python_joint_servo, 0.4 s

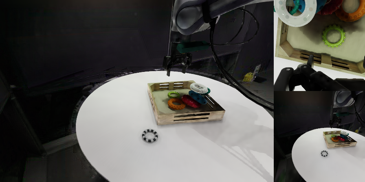R joints 4 40 4 -74 -6 115 22, 739 81 130, 1 -2 -100, 19 98 -2, 87. Camera 270 568 406, 77 -41 -49, -48 -87 -4
arm.servo_j([0.068, 0.702, 0.071, -1.291, -0.112, 2.010, 0.386])
arm.gripper.move(0.087)

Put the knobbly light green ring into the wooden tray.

arm.servo_j([0.061, 0.706, 0.081, -1.276, -0.098, 1.990, 0.374])
